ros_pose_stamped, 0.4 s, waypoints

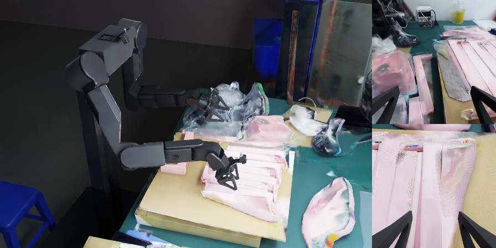R 604 -163 174, 58 6 -81, 12 -99 1, 62. L 448 235 223, 94 2 -35, 1 -100 -1, 99. Camera 854 -1473 1361, -27 78 -56, 94 33 0
right_pose: {position: {x: 0.6041, y: -0.1633, z: 0.1739}, orientation: {x: -0.950, y: -0.058, z: -0.306, w: 0.014}}
right_gripper: {position: 0.0621}
left_pose: {position: {x: 0.4483, y: 0.2350, z: 0.2228}, orientation: {x: -0.822, y: -0.003, z: -0.569, w: 0.008}}
left_gripper: {position: 0.0993}

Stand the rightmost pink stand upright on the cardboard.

right_pose: {position: {x: 0.6002, y: -0.1649, z: 0.1192}, orientation: {x: -0.952, y: -0.058, z: -0.301, w: 0.017}}
right_gripper: {position: 0.0635}
left_pose: {position: {x: 0.4483, y: 0.2350, z: 0.2227}, orientation: {x: -0.822, y: -0.003, z: -0.569, w: 0.008}}
